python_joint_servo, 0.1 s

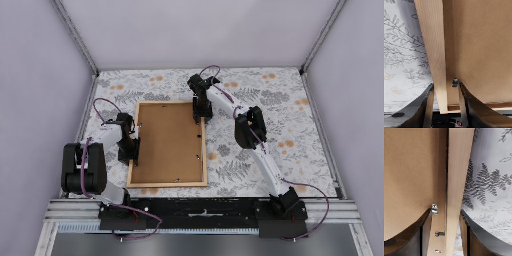R joints 33 150 139 -71 0 32, 407 -1 21, 9 10 -99, 4 -99 -9, 36. L joints -1 87 45 -47 2 -1, 196 299 21, 0 -3 -100, 1 -100 3, 32. Camera -158 19 959, 49 2 -87, 1 -100 -2
right.servo_j([0.583, 2.619, 2.424, -1.232, -0.005, 0.566])
right.gripper.move(0.036)
left.servo_j([-0.009, 1.523, 0.779, -0.819, 0.026, -0.020])
left.gripper.move(0.032)

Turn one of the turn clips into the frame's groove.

right.servo_j([0.582, 2.614, 2.426, -1.262, 0.016, 0.581])
right.gripper.move(0.049)
left.servo_j([-0.001, 1.517, 0.788, -0.843, -0.005, -0.021])
left.gripper.move(0.047)
